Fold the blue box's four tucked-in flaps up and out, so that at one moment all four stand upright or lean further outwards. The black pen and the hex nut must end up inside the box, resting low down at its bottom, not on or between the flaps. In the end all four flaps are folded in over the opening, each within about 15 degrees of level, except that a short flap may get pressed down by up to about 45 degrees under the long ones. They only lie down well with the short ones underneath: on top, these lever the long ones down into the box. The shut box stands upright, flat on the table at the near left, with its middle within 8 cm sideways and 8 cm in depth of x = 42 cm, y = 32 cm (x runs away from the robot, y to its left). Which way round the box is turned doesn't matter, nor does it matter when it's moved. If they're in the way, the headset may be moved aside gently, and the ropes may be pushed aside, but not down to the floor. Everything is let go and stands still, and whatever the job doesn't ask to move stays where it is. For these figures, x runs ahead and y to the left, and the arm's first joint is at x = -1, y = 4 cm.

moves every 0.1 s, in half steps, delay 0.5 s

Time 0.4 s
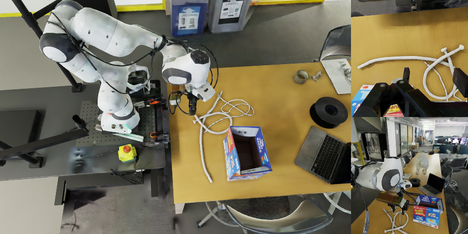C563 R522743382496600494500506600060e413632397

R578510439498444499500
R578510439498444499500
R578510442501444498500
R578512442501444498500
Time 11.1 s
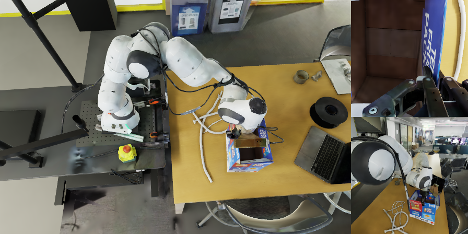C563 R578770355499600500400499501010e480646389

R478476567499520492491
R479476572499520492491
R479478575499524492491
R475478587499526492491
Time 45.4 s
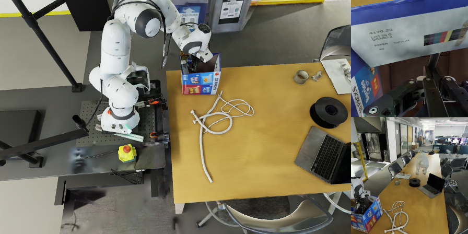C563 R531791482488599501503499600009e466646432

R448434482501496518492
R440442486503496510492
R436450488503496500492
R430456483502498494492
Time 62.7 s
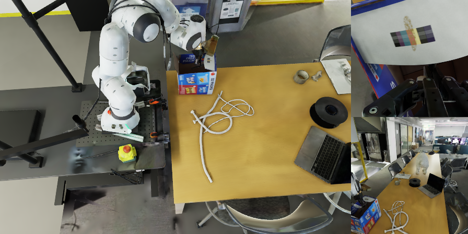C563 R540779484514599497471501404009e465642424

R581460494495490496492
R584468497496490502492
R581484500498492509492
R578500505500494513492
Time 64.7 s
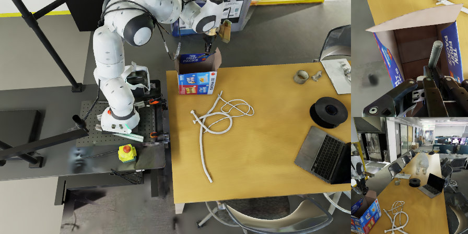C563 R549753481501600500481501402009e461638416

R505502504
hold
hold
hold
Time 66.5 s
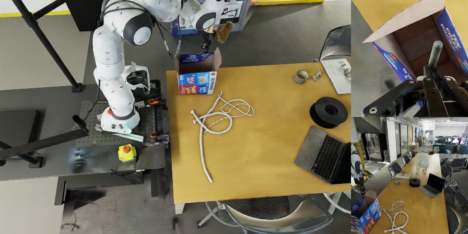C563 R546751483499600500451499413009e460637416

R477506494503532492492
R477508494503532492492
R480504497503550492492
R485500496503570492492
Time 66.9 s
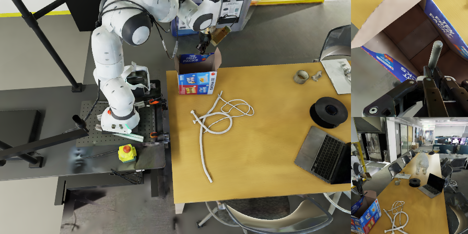C563 R542753483497600498436497424009e458637416

R490498497502586491492
R492496497502592491492
R494496495502596491492
R494496495502598491492
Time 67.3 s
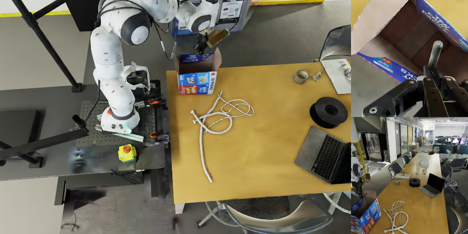C563 R540754482497600498425496434009e458636415

R495498494501570493492
R495498494502542494492
R496498495503520492492
R496498495503512492492
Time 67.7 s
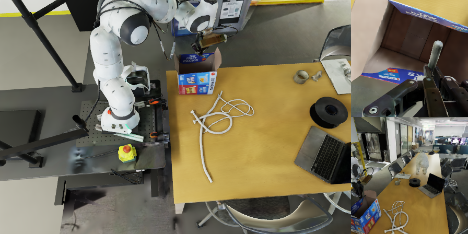C563 R539754482497600499405497469009e457636415

R496498495503508492492
R495498494502506494492
R494498495502504494492
R495496496
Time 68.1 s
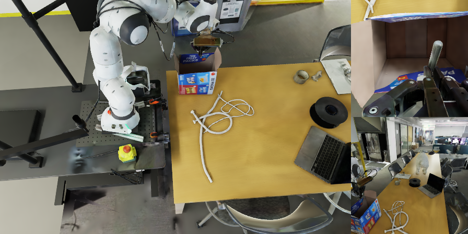C563 R539754483497600499400497501009e457636415

R497498498
hold
hold
R504502498
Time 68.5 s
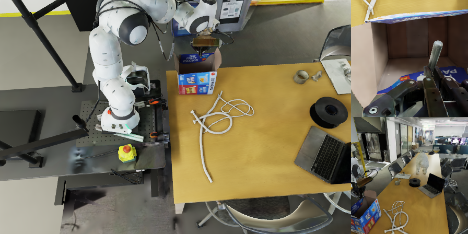C563 R539754482498600500400498504009e456636415

R506502499
R504502501
R504502501
R504502501
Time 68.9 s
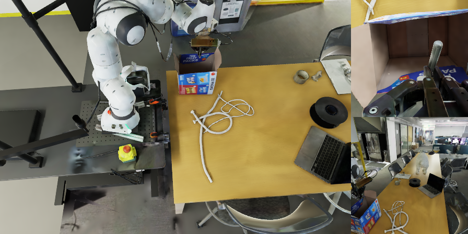C563 R538754482500600501400500505009e454635414

R504502501
R504502501
R504502501
R504502501
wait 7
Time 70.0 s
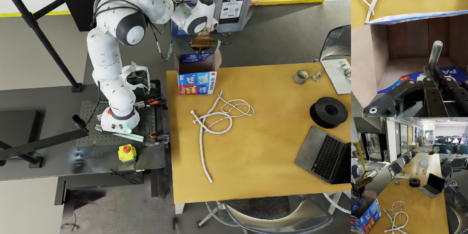C563 R538754482500600500400500505009e454635414

hold
hold
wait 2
R498528499497500500492
R500558497
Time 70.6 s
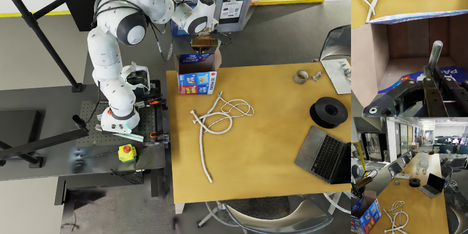C563 R538754482500600500400500505009e455635414

R501580498497502500492
R500598500494502501492
R500604497
R498598499
R497596498496502499492
R497594498
R496590499496504499492
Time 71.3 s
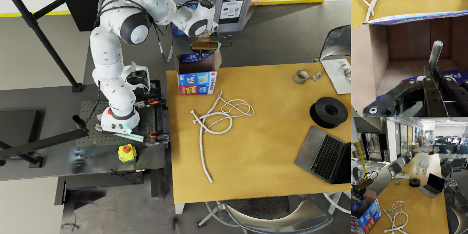C563 R539761482500600499400500504009e458637417

R497592500
R497594500
R500588503496504499492
R503584500496502499492
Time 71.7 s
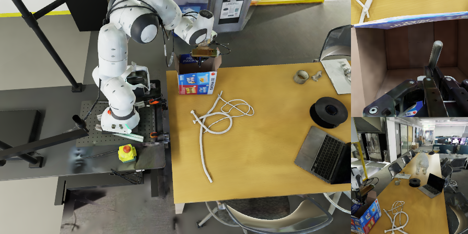C563 R540778481499600496400500504009e466642423

R506582499493502499492
R506572495491502498492
R509562489491504498492
R508540476488504499492
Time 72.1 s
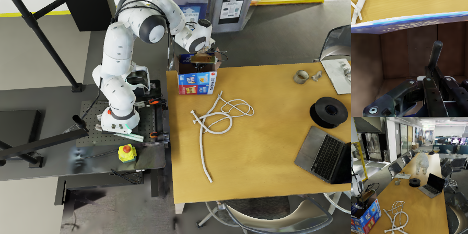C563 R539790481499600494400499505009e471647428

R511522463486502499492
R510508455484502498492
R507500449483502499492
R502496461484504501492
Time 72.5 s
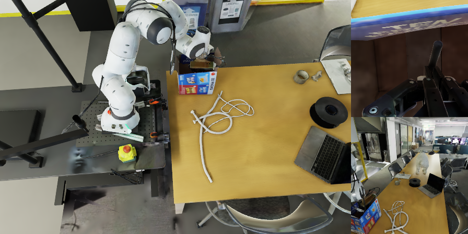C563 R538802480498600490400499505009e477653432

R498494473489504501492
R497488485492502501492
R495480486494502501492
R495474486494502501492
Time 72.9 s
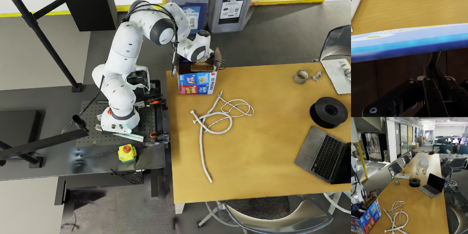C563 R540807475499599485400500505009e479656434

R495468486494504501492
R494462485494504501492
R494458485494504501492
R492462484
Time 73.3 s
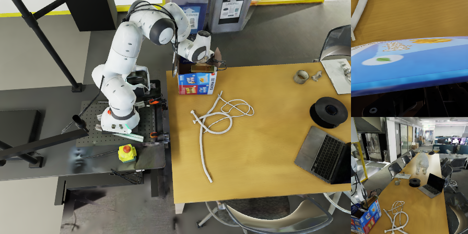C563 R540807473499598482400500505009e479656434

R489470484
R489476484
R488480483
R487480490497500500492
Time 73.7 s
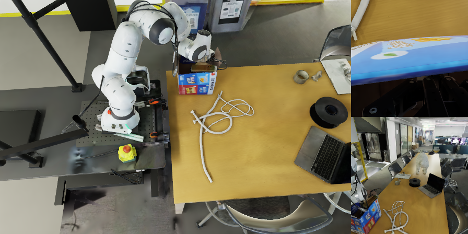C563 R541805473499598482400500505009e478656434

R485480496
R484480505500496500492
R483482509502496501492
R483482512504494501492
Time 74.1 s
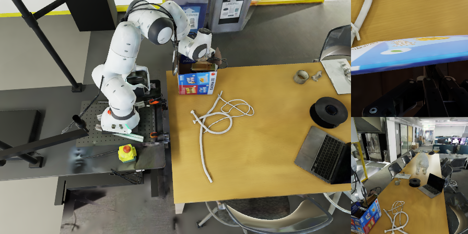C563 R541803473499598482400500505009e477654433

R483484515506494502492
R485482516506492502492
R485484519507492501492
R486482522509492502492
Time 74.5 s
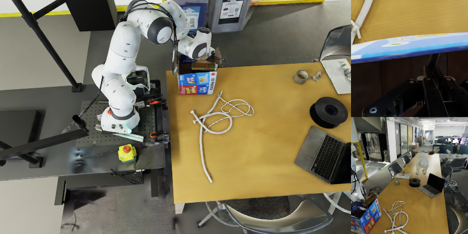C563 R541802474500598482400501504009e477654433

R487482523509490502492
R489482524509490502492
R490482523509490502492
R494484518509492502492
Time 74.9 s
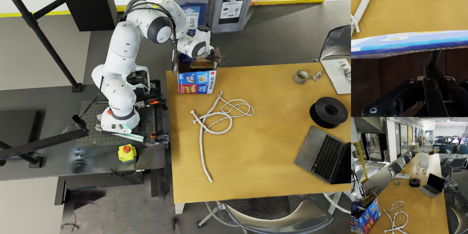C563 R540801477500599483400501502009e476654434

R494484518507492501492
R495484516507492501492
R494482518507492501492
R495484516506492502492
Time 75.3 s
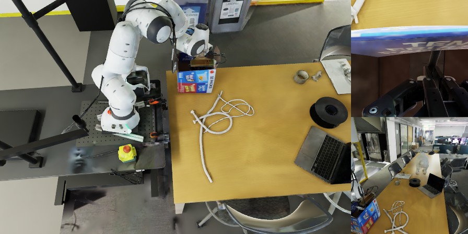C563 R539800480501599484400500498009e476653433

R497486513504494501492
R499488507504496501492
R498490503
R499490502
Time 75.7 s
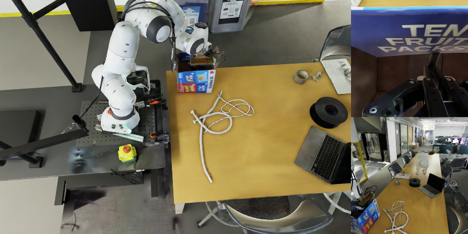C563 R538799482501599485400500495009e475653433

R499490502
R499492502
R497494500
R496498499
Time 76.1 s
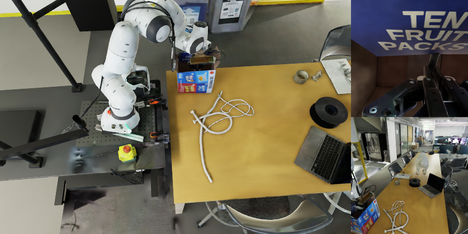C563 R538798484501599486400500493009e475652433

R494500498
R491502498
R493502499
R496502499
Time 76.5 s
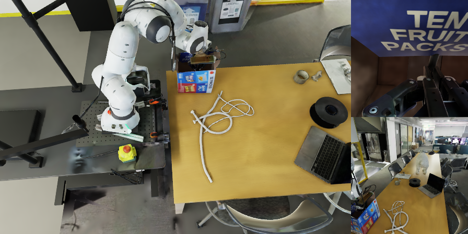C563 R538797484502599487400500492009e475652433

R497500500
hold
hold
hold
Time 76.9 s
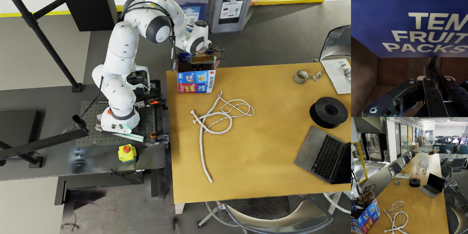C563 R538797484501599487400500492009e475652432

R497496508497496500492
R493492515496494499492
R488486521491492498492
R488482526488490499492
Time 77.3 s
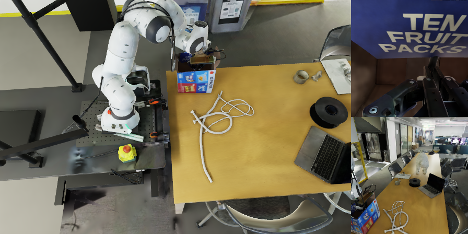C563 R537797484501599488400500492009e474651432

R490476523481488498492
R495472519477488497492
R503468515474490495492
R507468513471494492492
R511466509469498491492
R514466505467500490492
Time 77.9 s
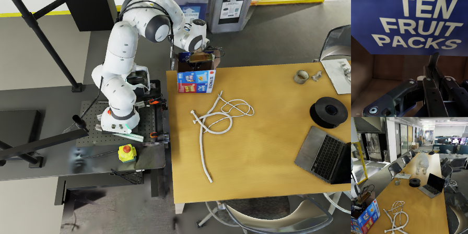C563 R535796487501599487401500489009e473651433

R519476502472502491492
R521488499479502491492
R524498496485504491492
R526504492486504492492
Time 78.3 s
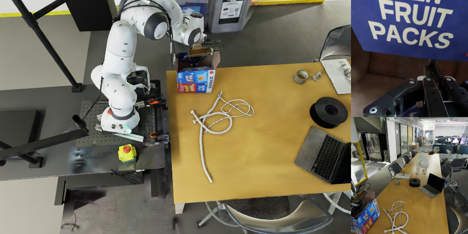C563 R532791490502597478402498482009e471651435

R526506492488504493492
R525506494488502493492
R520506500491502493492
R513504503494500495492
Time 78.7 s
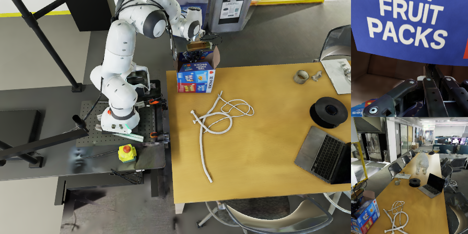C563 R531788491503596472402497482009e469651437

R505502504
hold
hold
R500496497
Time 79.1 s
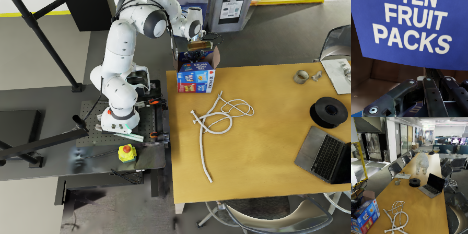C563 R533788490504595468401499483009e470652438

R500496497
R497498498
R497498498
R497498498
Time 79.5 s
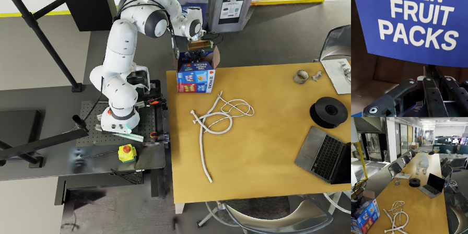C563 R534789491506594466401500483009e470653440

R497498498
R497498498
R497498498
R497498498
R497498498
R497498498
R497498498
R497498498
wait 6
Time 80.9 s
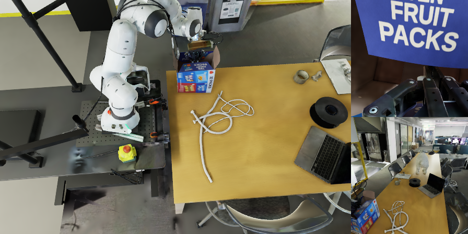C563 R534788490506594466401500483009e470653439

R501484506496502499492
R499468507488502499492
R500450503484504498492
R502438501482506496492
R504430498488508496492
R505428491492510497492
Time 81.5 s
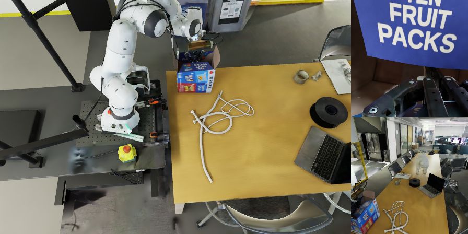C563 R534788490506594466401500483009e470653439

R504428485501512498492
R503430480508512499492
R500438474516512502492
R493444469522514504492
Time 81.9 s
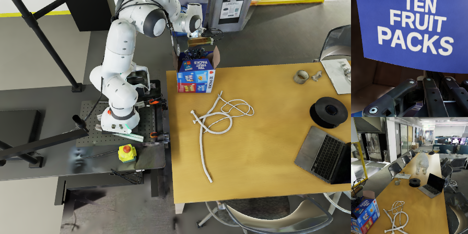C563 R533782489505592461401499483009e469652438

R490450474528512507492
R489454481533510506492
R487456490538508504492
R485456496539504505492
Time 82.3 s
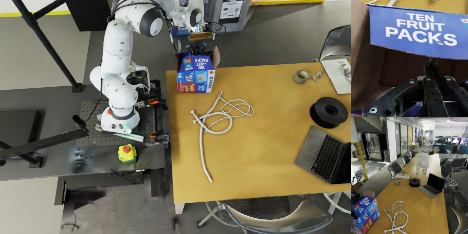C563 R536772488506592461401501486009e466648434

R482444506546502506492
R483430515552502505492
R486444515540502504492
R490464510526502502492
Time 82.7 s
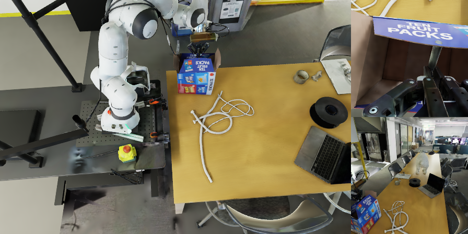C563 R537764483503596471400501491009e462642426

R490486513514502501492
R492502517509502502492
R495508519509502502492
R498506519509502502492
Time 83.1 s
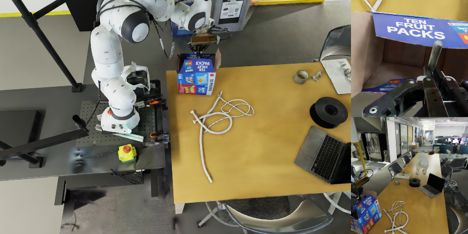C563 R536756483500600491400500492009e456636417

R502504514506502502492
R504502508
R505502506
R505502504
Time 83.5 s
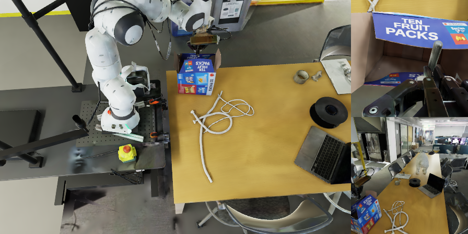C563 R534752482501600497400500492009e452634413

R505502504
R505502504
R505502504
R505500504
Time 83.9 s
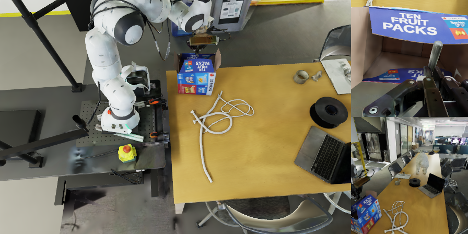C563 R534752484500600500400500493009e452634413

R503498502
hold
hold
hold
hold
